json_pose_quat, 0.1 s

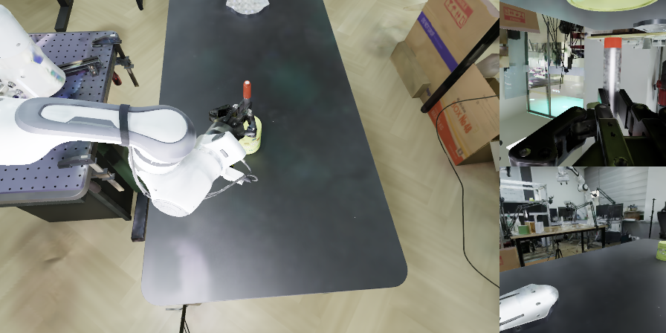R 622 -202 190, 49 85 -19, -87 50 0, 16. Camera 589 -683 768, 5 46 -89, 100 -7 2
{"arm": {"position": [0.622, -0.202, 0.190], "rotation": [0.552, -0.387, 0.666, 0.321], "gripper": 0.016}}

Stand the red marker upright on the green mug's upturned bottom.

{"arm": {"position": [0.622, -0.201, 0.189], "rotation": [0.555, -0.383, 0.665, 0.320], "gripper": 0.000}}
